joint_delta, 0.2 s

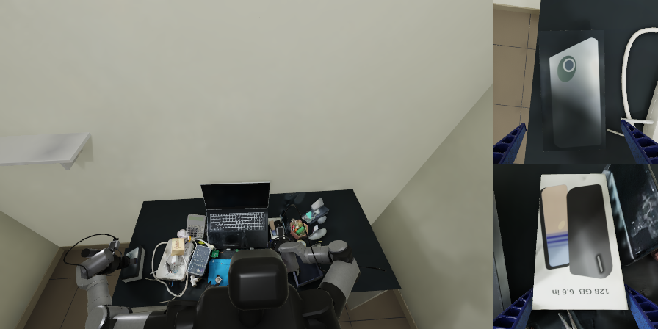R joints -62 -55 93 -103 -9 53 14, 455 -201 26, 68 2 -73, 3 -100 -1, 92. L joints -8 72 9 -57 79 67 115, 332 652 124, 36 5 -93, 15 -99 0, 102. Camera -97 1 1313, 68 -2 -73, -5 -100 -2

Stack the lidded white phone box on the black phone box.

R501505501511500494499500 L508507508490505504496501
